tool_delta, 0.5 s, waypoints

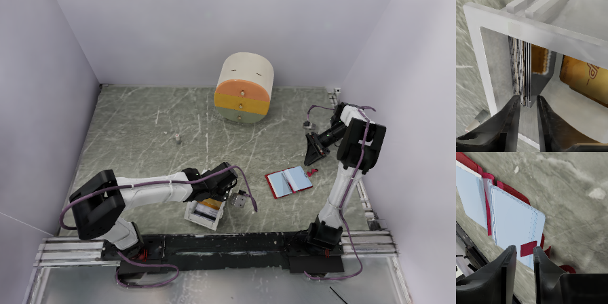R 354 897 499, -67 72 -21, 65 70 31, 17. L -21 865 386, 27 86 43, -28 50 -82, 13. Camera 938, 4 86 51, 100 -4 0

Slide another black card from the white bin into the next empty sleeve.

R490478501515497508499 L500500500500500500499
